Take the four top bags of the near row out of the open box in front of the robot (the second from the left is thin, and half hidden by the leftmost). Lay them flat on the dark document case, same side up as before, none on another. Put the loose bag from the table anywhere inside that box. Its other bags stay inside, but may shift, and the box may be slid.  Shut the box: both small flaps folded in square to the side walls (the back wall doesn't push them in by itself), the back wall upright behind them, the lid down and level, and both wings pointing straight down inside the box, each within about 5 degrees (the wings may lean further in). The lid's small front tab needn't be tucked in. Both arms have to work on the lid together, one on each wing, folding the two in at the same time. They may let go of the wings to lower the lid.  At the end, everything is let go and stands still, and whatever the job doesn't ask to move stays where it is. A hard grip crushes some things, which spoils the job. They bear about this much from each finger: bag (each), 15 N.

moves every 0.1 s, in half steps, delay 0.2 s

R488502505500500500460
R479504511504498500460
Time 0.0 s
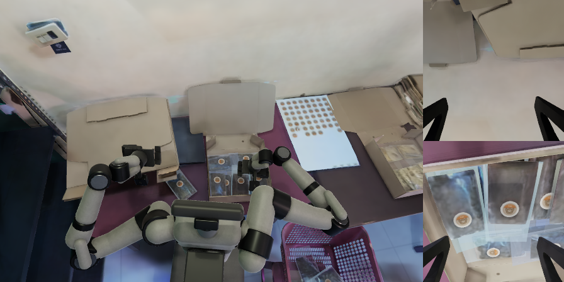C559 R548777368497600502400497508089e605721303 L442713370508561579400504507089e400727278

R473504516504498500463e491504521
R475502518504498498483e494492524
R483496521506498498500
R483496521506500500500
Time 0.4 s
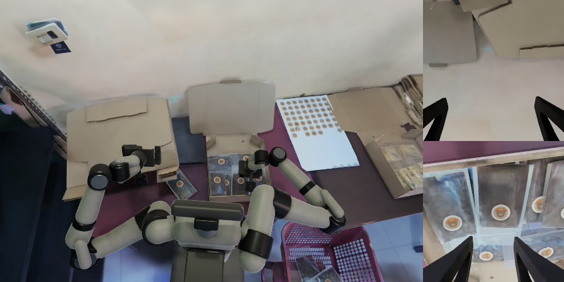C559 R544779368497600501400497507040e604723305 L442713370508561579400504507089e400727278

R477504516504500500500e493496521
R475506516504498498500e492490525
R478498524508498497500
R476498524508498499500
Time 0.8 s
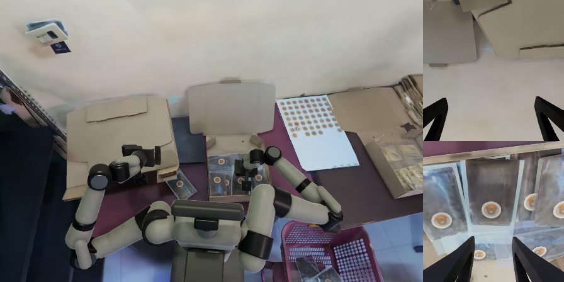C559 R539780370497600502400497506038e602723309 L442713370508561579400504507089e400727278

R471504516
R473506516e488488527
R473504518504498498500e490478531
R480496525508498497500
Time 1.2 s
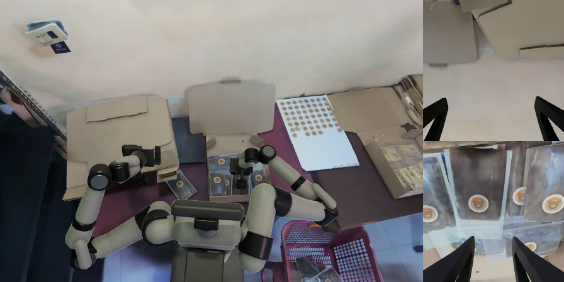C559 R534780372496600504400496505038e600725313 L442713370508561579400504507089e400727278

R476498524508498497500
R471504514e486494525
R473504516504498500500e488484529
R476496526508498499500
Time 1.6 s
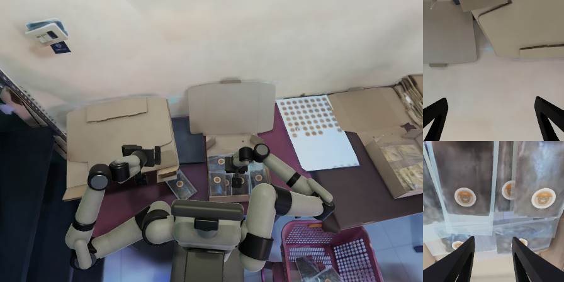C559 R529781375497600506400497503038e598723317 L442713370508561579400504507089e400727278

R474498524506498498500
R479504509e490484523
R483504511e492476523
R484496523508498497500
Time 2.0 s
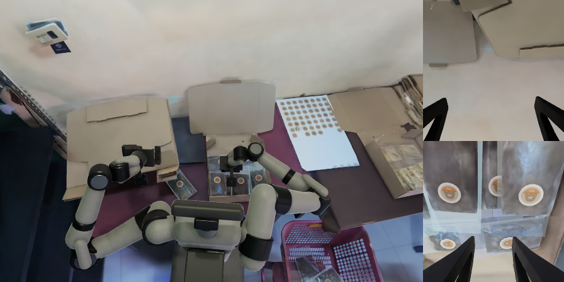C559 R523782377497600508400497502038e595723322 L442713370508561579400504507089e400727278

R476498524508498499500
R467504512
R471506514502498500500e482490527
R473506516504496498500e480484529
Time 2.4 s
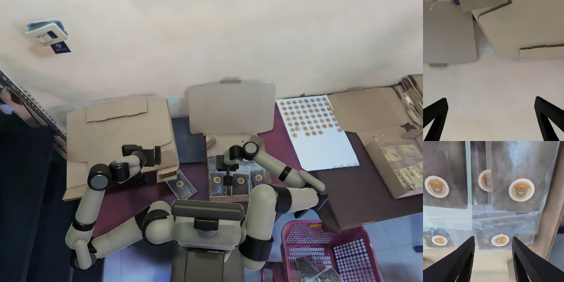C559 R519783380497599510400497501038e593721325 L442713370508561579400504507089e400727278

R474498524508496497500
R479494519506498500500
R479502511
R477506512502498498500e483490521
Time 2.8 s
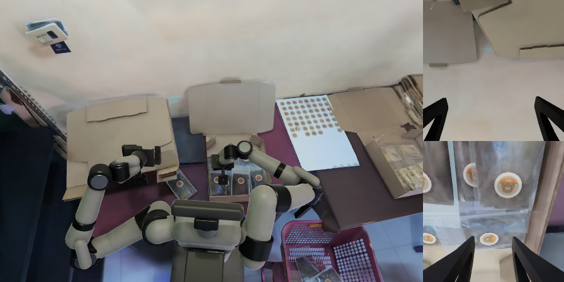C559 R514784382498599511400498499038e589720330 L442713370508561579400504507089e400727278

R473506514e480486525
R473498518506496500500
R475498520508498499500
R477500514
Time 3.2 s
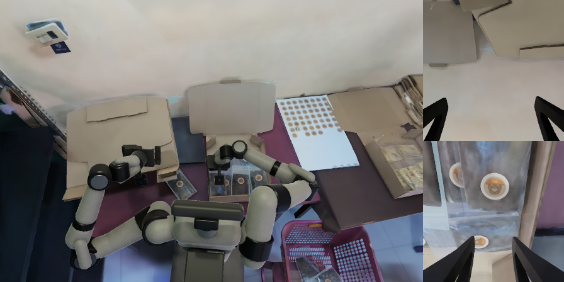C559 R510786383498599511400499498038e586720333 L442713370508561579400504507089e400727278

R479502509e483490517
R483504509502498498500e485486517
R483498513
R487496511
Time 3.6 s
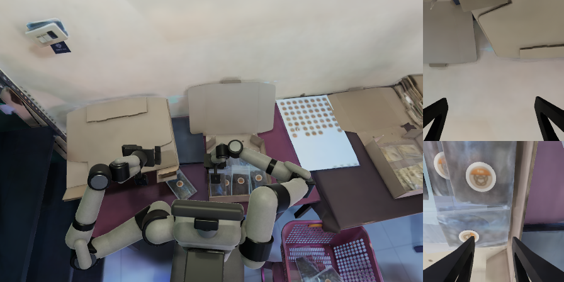C559 R506786384499599513400499497038e584720336 L442713370508561579400504507089e400727278

R489500509504498500500
R491500509
R487502509e489488511
R486502507e489484513
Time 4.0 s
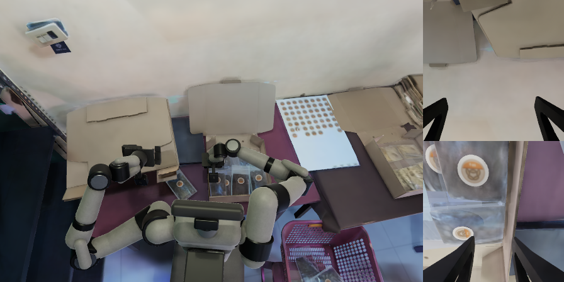C559 R504786386498599514400499496038e582719337 L442713370508561579400504507089e400727278

R489498509
R489496511
R488500507502498500500
R488500505
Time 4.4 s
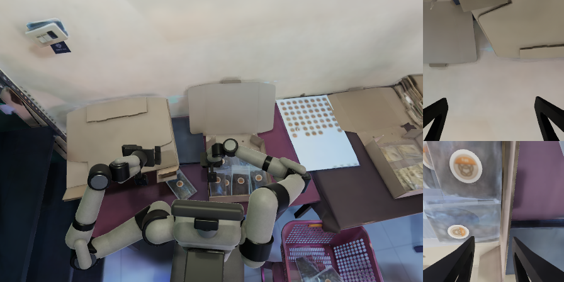C559 R502787387499599515400499496038e580718339 L442713370508561579400504507089e400727278

R488500505
R488502507
R488502507504498498500e489490509
R488502507e491488509
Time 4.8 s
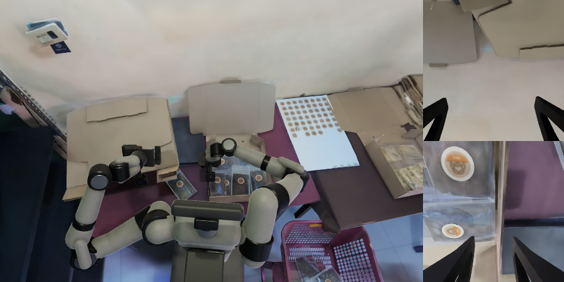C559 R500787387498599515400499496038e579718340 L442713370508561579400504507089e400727278

R489498509
R493496511
R496498506
R498498506
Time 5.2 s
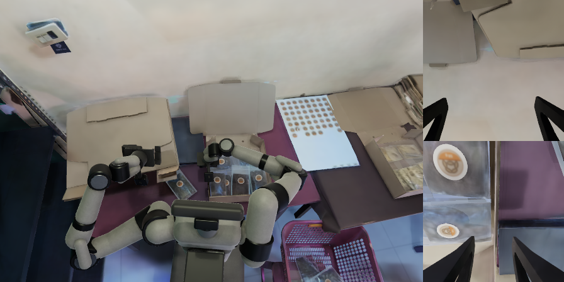C559 R498788388499599515400499495038e577718341 L442713370508561579400504507089e400727278

R498498506
R498498504
hold
hold
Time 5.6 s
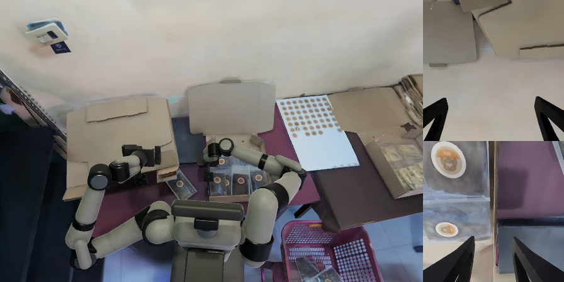C559 R498787388499599516400500495038e577718341 L442713370508561579400504507089e400727278

hold
R500508502
R500518502
R500522498
R497522492
R497520492
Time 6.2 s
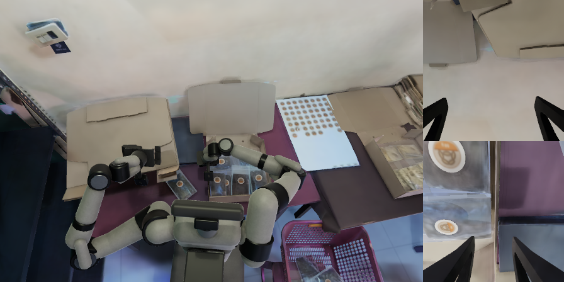C559 R499789390499598518400500495038e576718342 L442713370508561579400504507089e400727278

R498518494
R498516494
R498514494
R498514494
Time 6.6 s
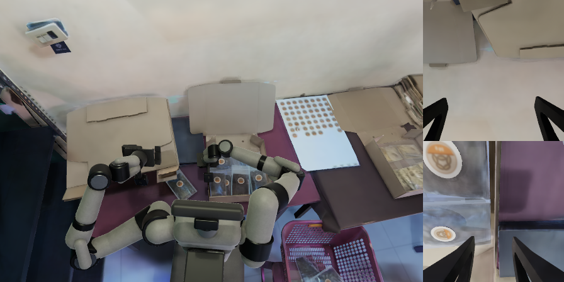C559 R498792389499598517400500495038e576720341 L442713370508561579400504507089e400727278

R500514494
R500516494
R498514494
R497514492
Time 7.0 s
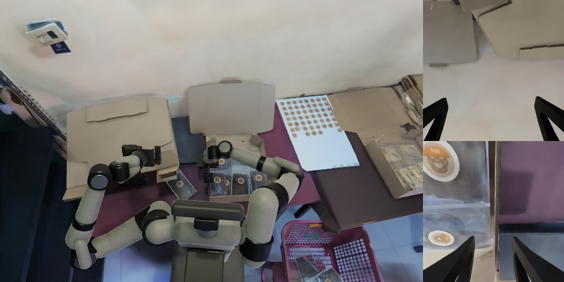C559 R498794390499598517400500495038e575721341 L442713370508561579400504507089e400727278

R497514492
R500514494
R500514494
R498514494
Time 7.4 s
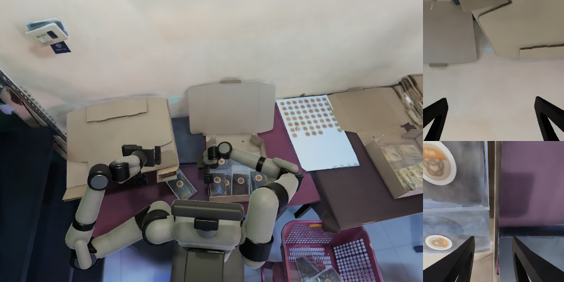C559 R498796390499598517400500495038e575722341 L442713370508561579400504507089e400727278

R497514492
R497514492
R498510494
R500506494
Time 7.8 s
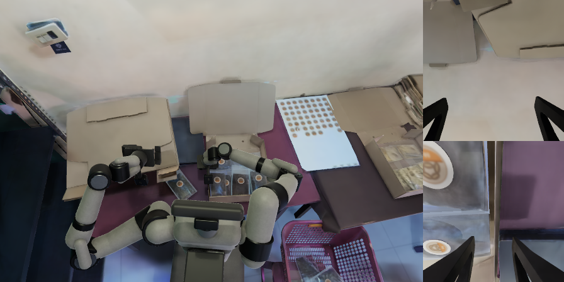C559 R498797390499598517400500496038e575723341 L442713370508561579400504507089e400727278

R498504494498498502463
R500504494498498502463
R500504494498498500477
R500502494
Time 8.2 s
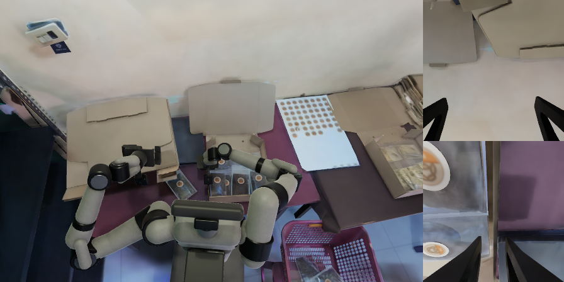C559 R498798390498598517400499495014e575723341 L442713370508561579400504507089e400727278

R502502494
R502504494
R500502496
R500502496
R500502496
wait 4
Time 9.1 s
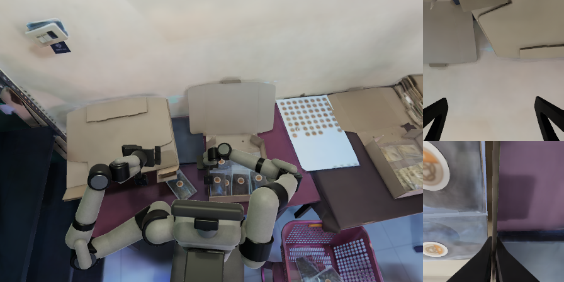C559 R498798389498598517400499495003e575723341 L442713370508561579400504507089e400727278

R510496497
R522492494
R526492498
R528494504
R528494506
R534494506
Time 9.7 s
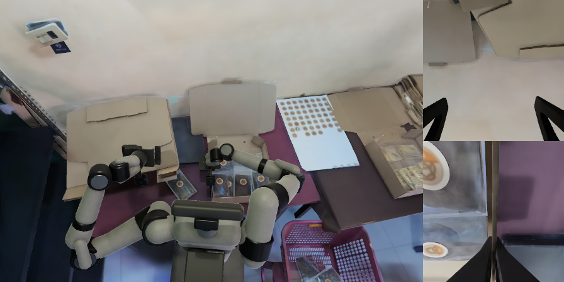C559 R501798388498599516400499493003e577722340 L442713370508561579400504507089e400727278

R533494508504504498498
R527494508504504498498
R525494508
R525494508
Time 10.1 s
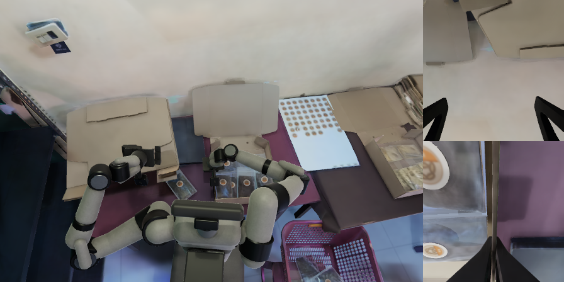C559 R505798386498599516400499494003e580721338 L442713370508561579400504507089e400727278

R525494510
R523494510502504500498
R521494511
R521494511
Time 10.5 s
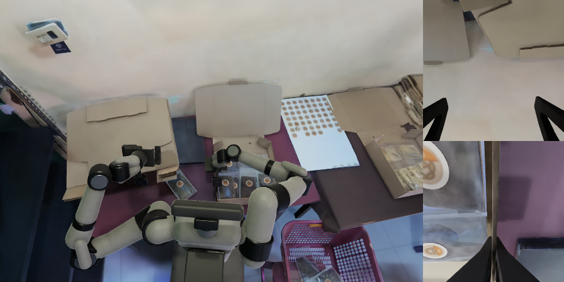C559 R508798386498599515400499494003e582719337 L442713370508561579400504507089e400727278

R521492511
R519492511
R517492513
R513492513
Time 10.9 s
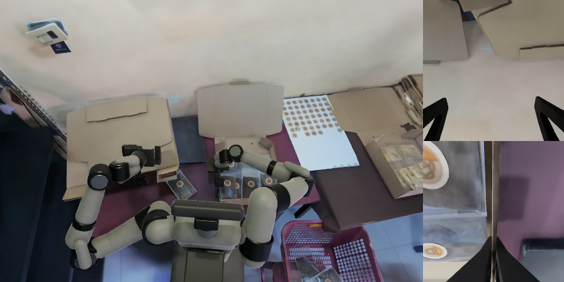C559 R510798386497599515400498495003e584718336 L442713370508561579400504507089e400727278

R515494513
R517496513
R519496513
R521498513504504498498
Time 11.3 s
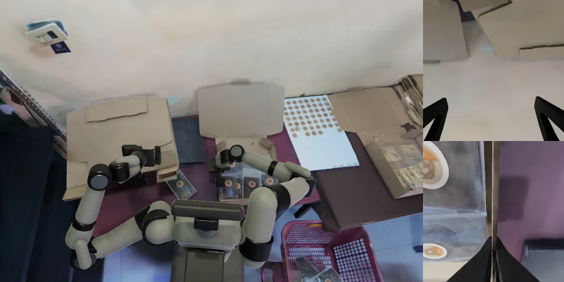C559 R511798385497599515400498495003e584718335 L442713370508561579400504507089e400727278

R521498513504504496498
R523500512504504496498
R525500512504504496498
R525502512504504498498
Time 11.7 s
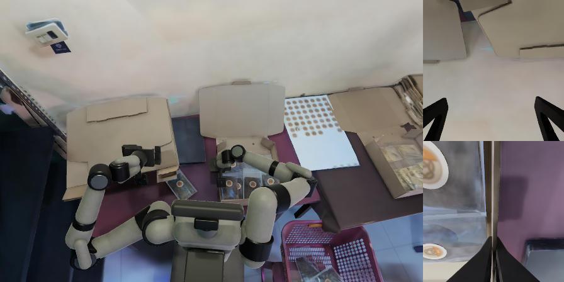C559 R512798385497599515400497495003e585718334 L442713370508561579400504507089e400727278

R521500513504504496532
R519500513504504496532
R515500513504502496524
R505496512504502498506
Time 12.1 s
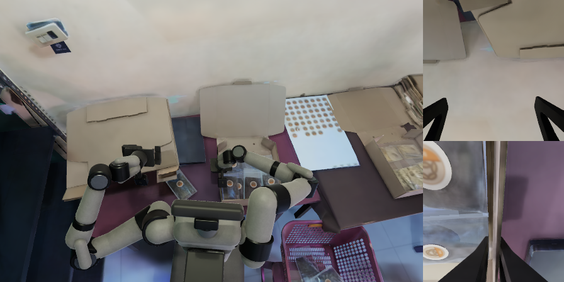C559 R514798385497599515400498495019e586717334 L442713370508561579400504507089e400727278

R505494512
R503494510
R501496508
R502496506
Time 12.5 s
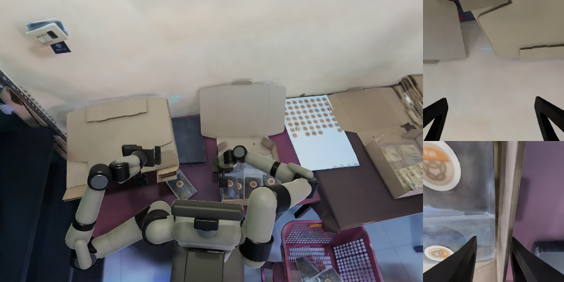C559 R515799386498599516400499496033e586717334 L442713370508561579400504507089e400727278

R502498504
hold
hold
hold
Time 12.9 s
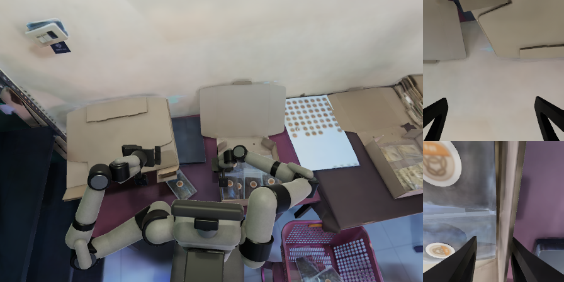C559 R516798386499599516400499496033e586717334 L442713370508561579400504507089e400727278

R502488500
R502476498
R502468498
R498470496
R505474492
R511474489
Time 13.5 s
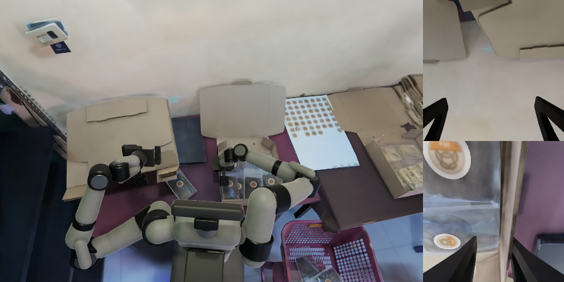C559 R517795386500599517400500496033e587714333 L442713370508561579400504507089e400727278

R517474489
R519476489
R517476487
R513474485
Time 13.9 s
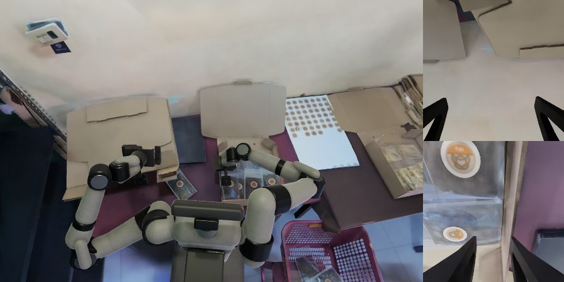C559 R519790385500599517400500497034e589711331 L442713370508561579400504507089e400727278

R507482489
R511494487
R515500481
R521500479
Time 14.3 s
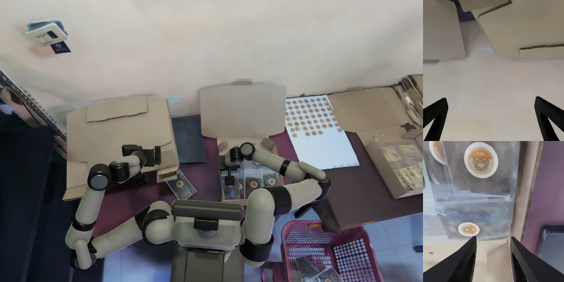C559 R523787383500598517400501498034e592707329 L442713370508561579400504507089e400727278

R523502478
R520504477
R520504475
R520504475
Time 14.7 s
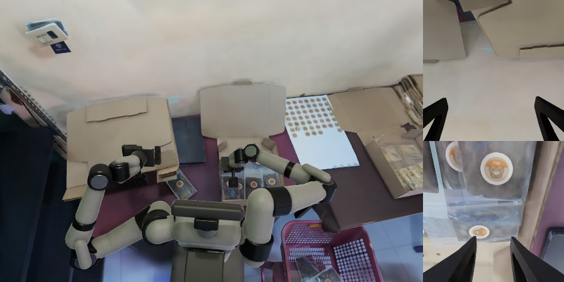C559 R527786381500598518400500498034e595704325 L442713370508561579400504507089e400727278

R518504477
R518506477496498502540
R518506475496498504540
R520508473496498502540
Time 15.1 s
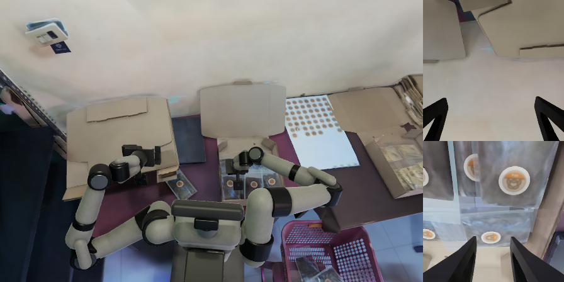C559 R532786378500598518400500498041e597702321 L442713370508561579400504507089e400727278

R522508474496500502522
R518508475496500502510
R520508475
R518508475
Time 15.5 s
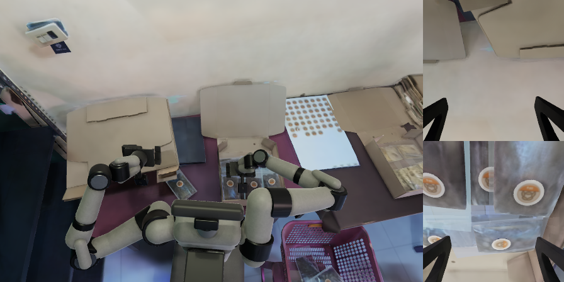C559 R537787375500599517400500499087e599699317 L442713370508561579400504507089e400727278

R518508477
R516510475494500502500
R516512475492502505500
R516514475492502505500
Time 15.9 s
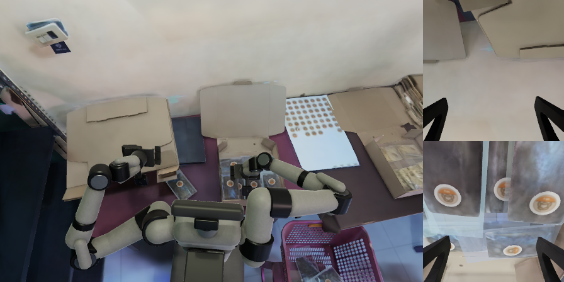C559 R542789372500599517400500500087e601697314 L442713370508561579400504507089e400727278

R518514477492502503500
R517512479494502502500
R515512481494502502500
R515512481494502502500
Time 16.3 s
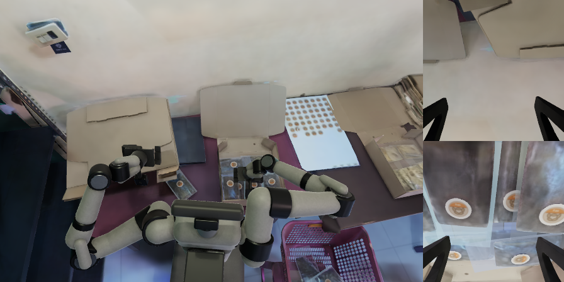C559 R545790369499599514400498501087e602696312 L442713370508561579400504507089e400727278

R513512483
R513510483496502502500
R511510483
R505508488
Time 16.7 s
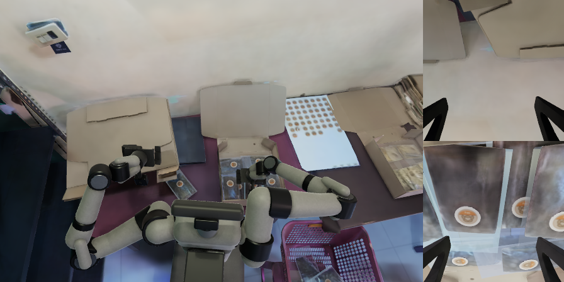C559 R548792367498599512400498503087e602695310 L442713370508561579400504507089e400727278

R503508488496500502500
R505508488
R507508487494502502500
R507508487494502502500
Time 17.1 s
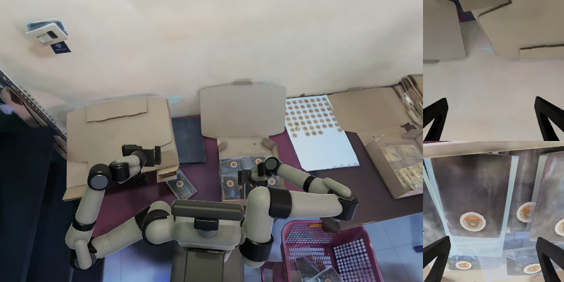C559 R550793366498599511400497504087e602695309 L442713370508561579400504507089e400727278

R505508488
R503508486
R505508486496502502500
R505508486
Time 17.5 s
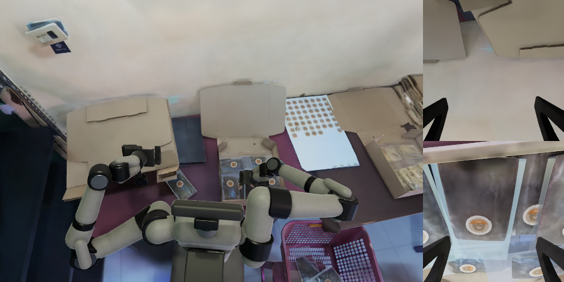C559 R552794365498599510400497505087e603695308 L442713370508561579400504507089e400727278

R505508488494502502500
R505508490
R505508488
R501506488
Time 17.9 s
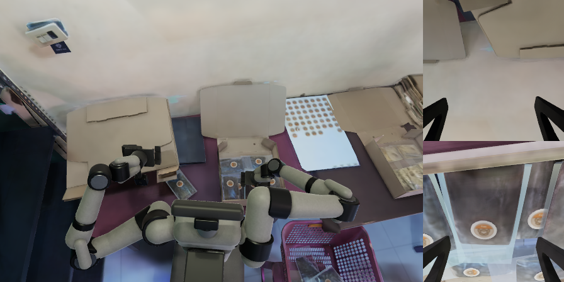C559 R554795364498600509400498507087e603694308 L442713370508561579400504507089e400727278

R501504488
R499504490
R497502490
R495502490
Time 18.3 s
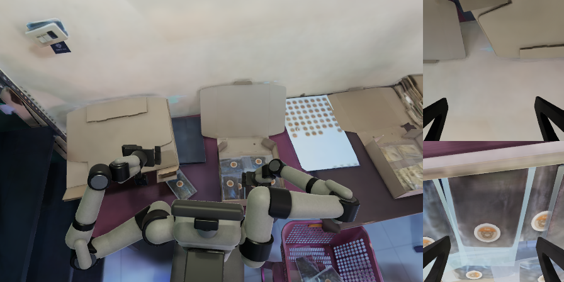C559 R554795364498600509400497508087e603694307 L442713370508561579400504507089e400727278

R495504492
R495504492
R496502494
R500502496
hold
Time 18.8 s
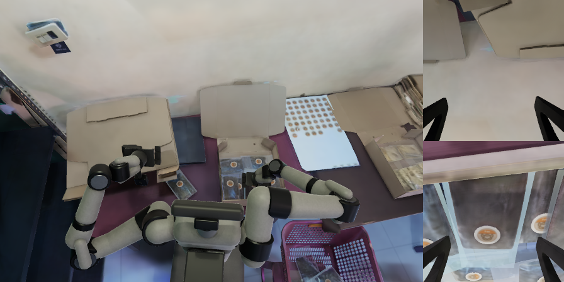C559 R554795363497600508400497507087e603694307 L442713370508561579400504507089e400727278

hold
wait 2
R500508498
R502514496502502500500
R504518494
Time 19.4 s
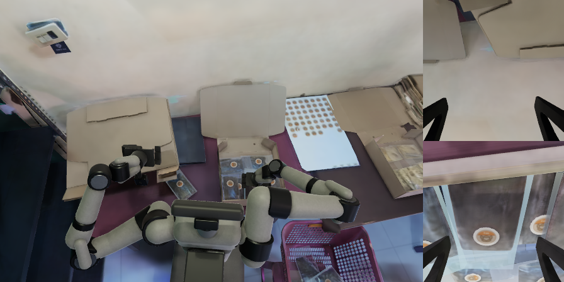C559 R554796363497600507400496507087e603695307 L442713370508561579400504507089e400727278

R502512498504502502500
R502510500
R502510500504500500500
R500510498
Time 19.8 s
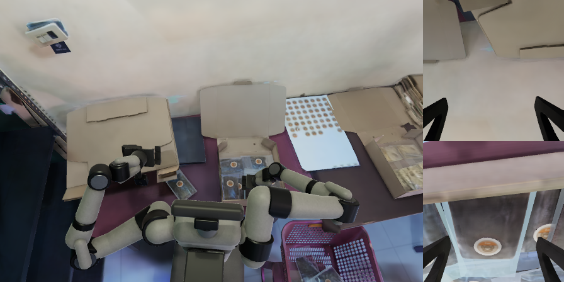C559 R555799361496600508400496507087e603696307 L442713370508561579400504507089e400727278

R500510500504502500500
R500508500
R500508500
R498506500504500500500
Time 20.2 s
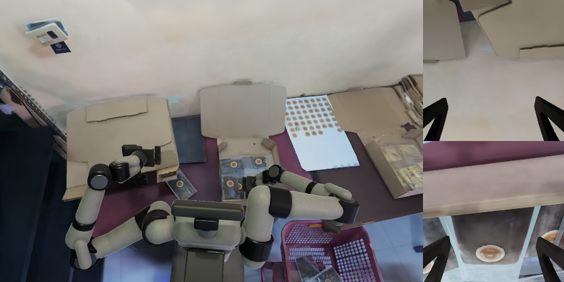C559 R555801361497599510400496507087e603696306 L442713370508561579400504507089e400727278

R498506502
R498506500
R498506502504500502500
R498508500
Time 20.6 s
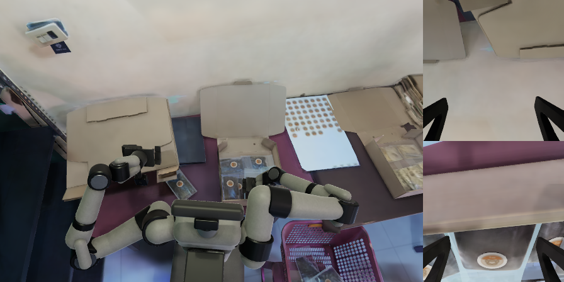C559 R556803360497599511400497507087e603697306 L442713370508561579400504507089e400727278

R500508498
R500506500504502500500
R500506502
R498504500502500500495
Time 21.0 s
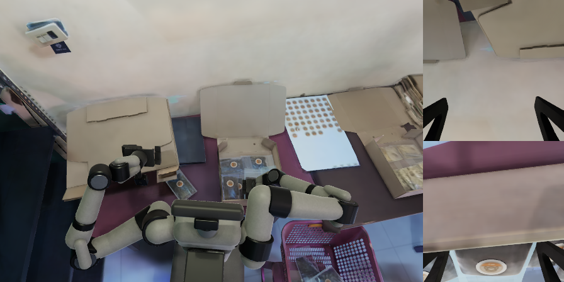C559 R556805359497599512400496507087e603698306 L442713370508561579400504507089e400727278

R498500502502500500495
R498500502502500500495
R498498502502500500495
R498498502502502500495
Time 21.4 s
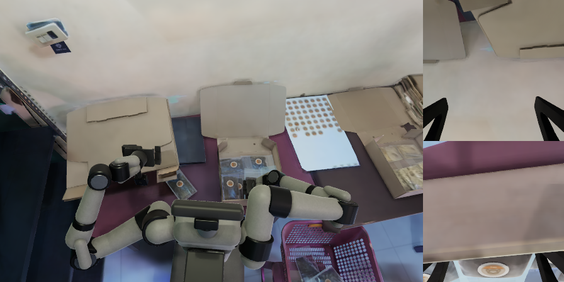C559 R556805359497599513400496507082e603698306 L442713370508561579400504507089e400727278

R498498502502502500495
R498498502500500500495
R498500502500500500495
R500500502500500500495
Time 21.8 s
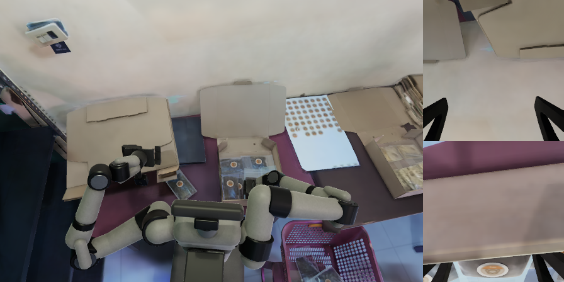C559 R556805359497599514400496508075e603698306 L442713370508561579400504507089e400727278

R502500502500500500495
R500498502500500500495
R500500500500500500495
R500500500500500500495
